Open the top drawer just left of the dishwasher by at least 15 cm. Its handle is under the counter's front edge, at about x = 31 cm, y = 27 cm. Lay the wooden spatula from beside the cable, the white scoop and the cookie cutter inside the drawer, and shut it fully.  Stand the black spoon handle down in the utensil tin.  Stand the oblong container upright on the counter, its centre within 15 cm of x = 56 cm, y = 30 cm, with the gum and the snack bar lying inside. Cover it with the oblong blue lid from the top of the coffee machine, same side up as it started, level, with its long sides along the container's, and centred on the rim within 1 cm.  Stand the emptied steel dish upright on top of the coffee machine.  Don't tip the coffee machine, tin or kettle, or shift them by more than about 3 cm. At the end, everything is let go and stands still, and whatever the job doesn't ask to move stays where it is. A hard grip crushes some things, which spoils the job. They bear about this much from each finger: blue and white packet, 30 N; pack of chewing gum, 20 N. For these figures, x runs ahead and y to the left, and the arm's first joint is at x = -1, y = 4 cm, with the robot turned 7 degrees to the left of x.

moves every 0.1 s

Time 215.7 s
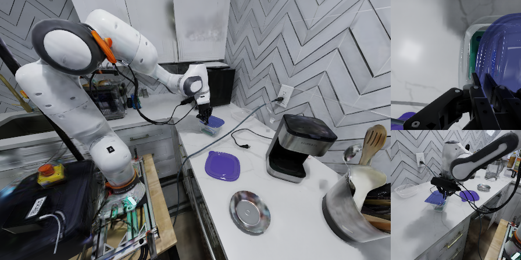C535 R514610414515599504569487571012e418503340

R490505487
R493502490
R495503491
R496504492
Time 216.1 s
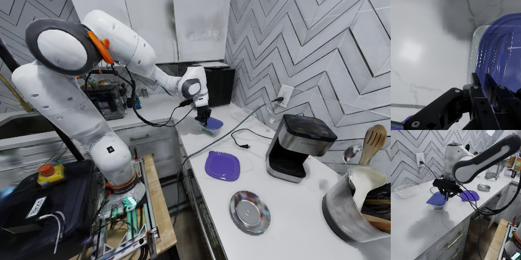C535 R512611413515599504569487571012e417503339

R497504493
R497504493
R498503494
R499501495
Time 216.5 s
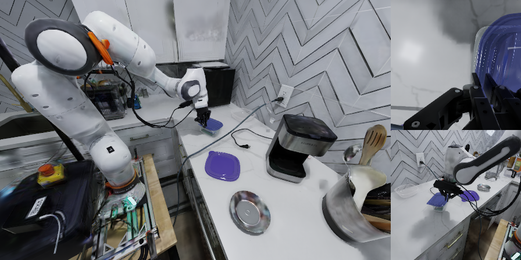C535 R512613412515599504569486571012e417503338

R499500495
R499500495
R499500494
R499500494
R498500495
R498500496
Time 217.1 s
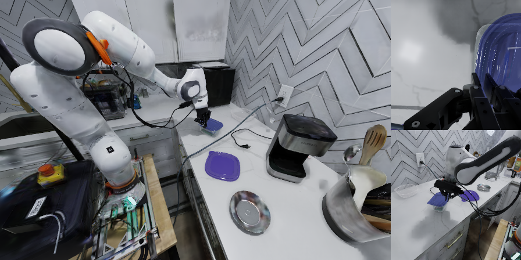C535 R512613411516599504569486571012e416503338

R498500498
hold
hold
hold
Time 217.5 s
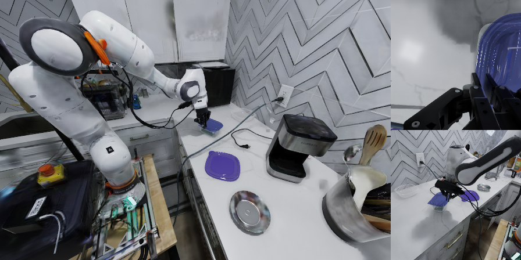C535 R511613410516599504569486571012e416502337

hold
R501499502
R501499502
R502499501
R502499501
R502499501
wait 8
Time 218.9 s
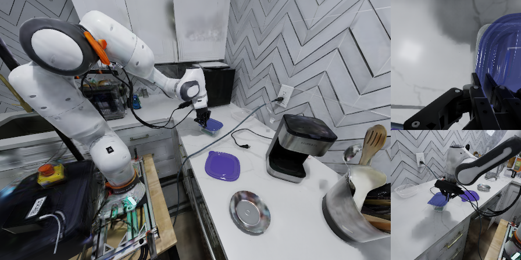C535 R512613411517599504569485571012e416502337

R500501500500500501514
R500501500500500501512
R500501500500500501512
hold
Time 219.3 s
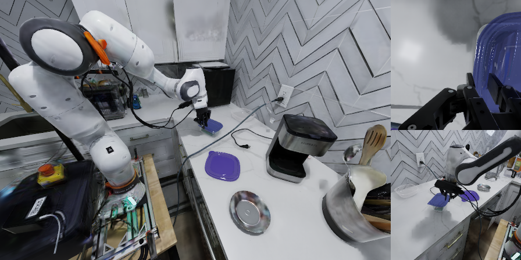C535 R512613411517599504569485571024e416502338

hold
hold
hold
hold
hold
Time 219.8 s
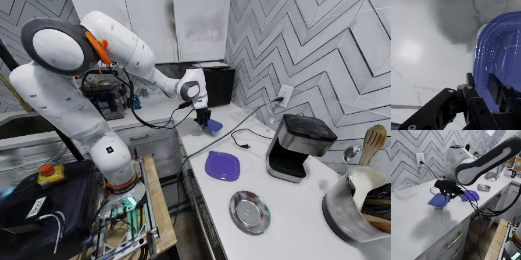C535 R512613411516599504569485571024e416503338

hold
hold
R498496500
R499492500
R499483499
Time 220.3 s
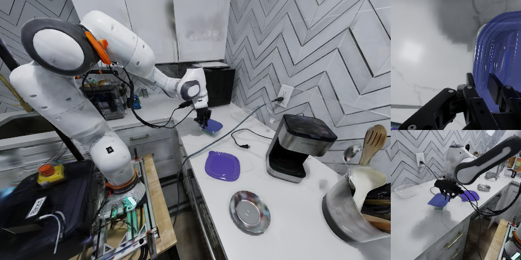C535 R512613411516599504570486570024e416503338

R499475498499499500500
R500470490497496500500
R501468483495493501500
R504472470491488502500
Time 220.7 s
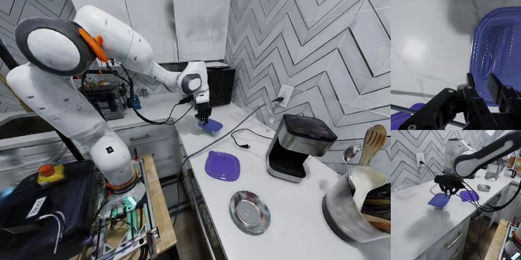C535 R513605409513599501567490574024e415502336

R507476460488485503500
R511481452485482503500
R513484449483481503500
R510488462487485501500
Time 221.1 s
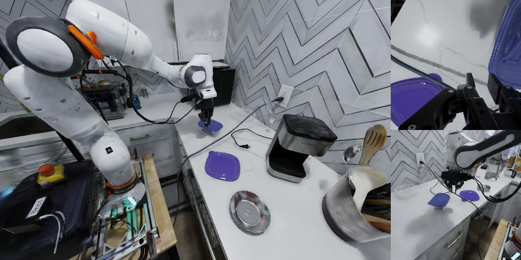C535 R515600396508599491554503584024e414502335

R511489463487485501500
R512489460486483502500
R510490467488487501500
R512491463487486501500
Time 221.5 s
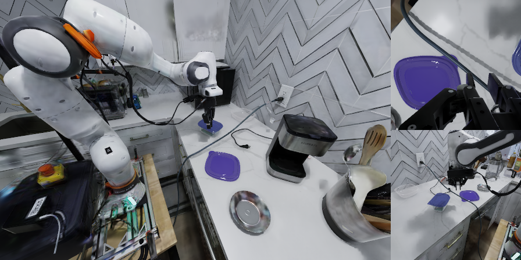C535 R517598387507598481541515590024e415502334

R514491459486484501500
R512493465488486501500
R514497461488487501500
R515500457487486501500
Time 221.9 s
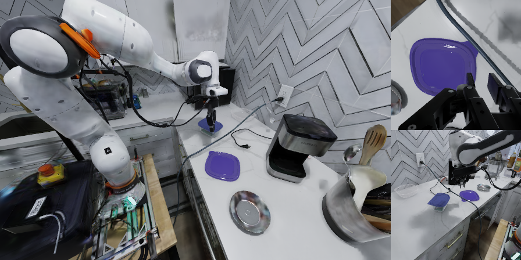C535 R519596378507596473530524592024e415502334

R515502457487486501500
R515506455487486502500
R514509453487486502500
R514512451487485502500
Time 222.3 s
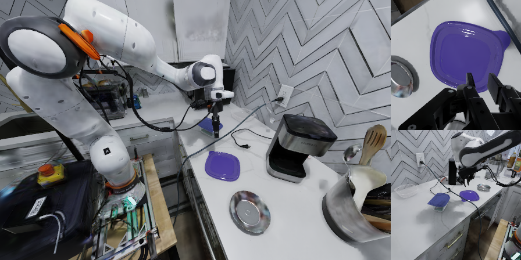C535 R524597364508592462515537592024e416502334

R510510463490489501500
R511510464491488500500
R513511463491487500500
R516513457490485500500
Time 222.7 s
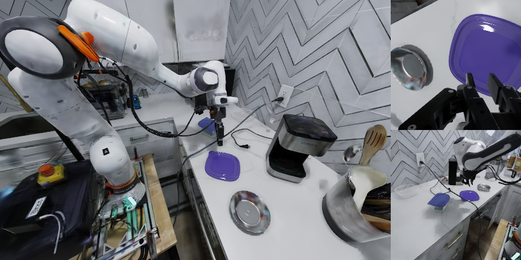C535 R526600352508588454504546589024e417503334

R513511466492488499500
R513512466492487500500
R514512464491486500500
R515513461490485500500
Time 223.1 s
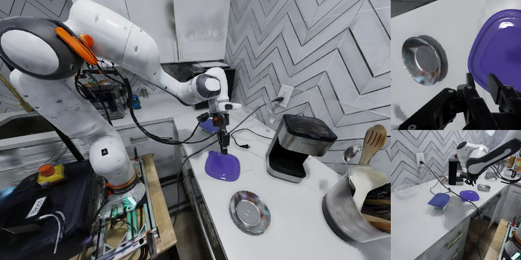C535 R529602340511584447494553584024e417503334

R513512468492487500500
R512512473493488500500
R511510477494489499500
R510509479495489499500
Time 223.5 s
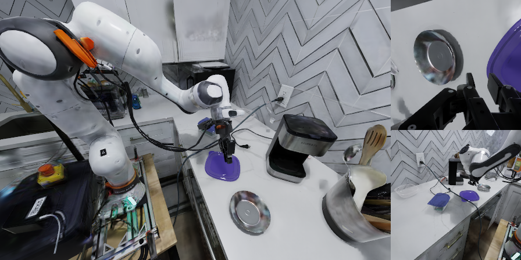C535 R532605331513581442485559579024e418503334

R509509482496490499500
R508508485496491499500
R507507489497492499500
R507506491497492498500
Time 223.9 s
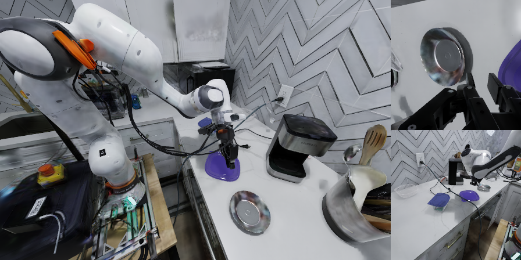C535 R533606326515579440481561577024e419503333

R507506492498493498500
R507506492498493498500
R506506492498493499500
R506506495498493498500
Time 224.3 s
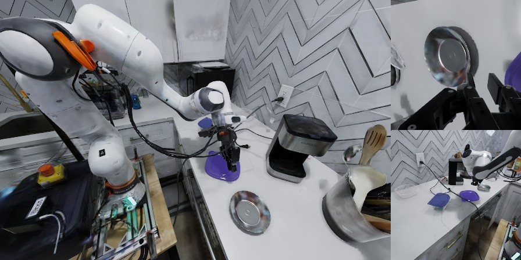C535 R534607323516577439478563574024e419503333

R505505498499494498500
R504504501500495498500
R504504502500495498500
R504504502500495498500
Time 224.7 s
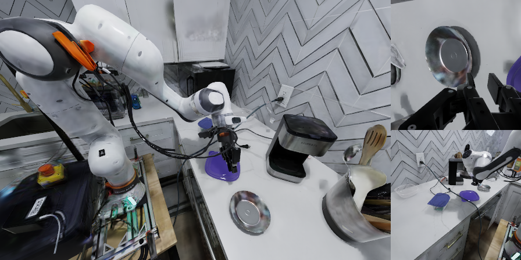C535 R534607323517577438477564574024e419503333

R504504502500496498500
R502503501500497498500
hold
hold
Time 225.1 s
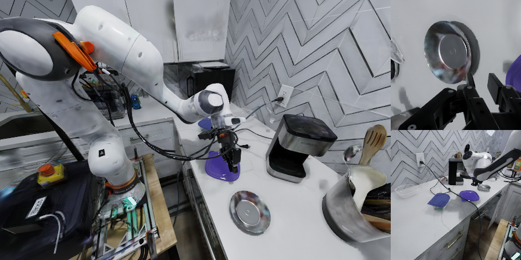C535 R535608323519577439475564573024e419503333

hold
hold
R499498500
R499498500
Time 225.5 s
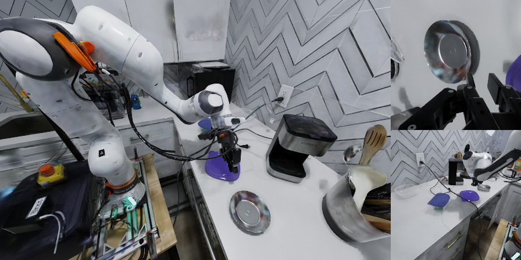C535 R535608323520577439475564573024e419503333

R499498500
hold
hold
hold
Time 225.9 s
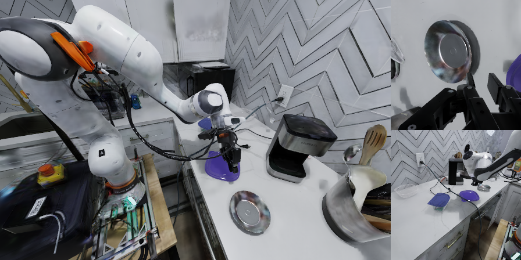C535 R535608323520577439476564573024e419503333

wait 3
R500503498
R501506495
R503514488
R506522483
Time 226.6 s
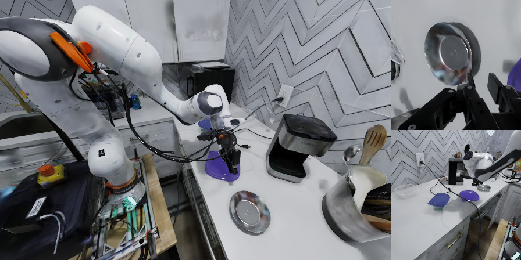C535 R535609321520577439476564573024e419503333

R509529478
R510532477
R510527482
R510524485
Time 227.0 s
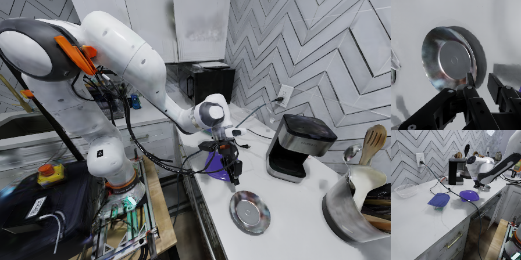C535 R536617315520577439476564573024e423503334

R510521488
R510519489
R509515491
R509513492
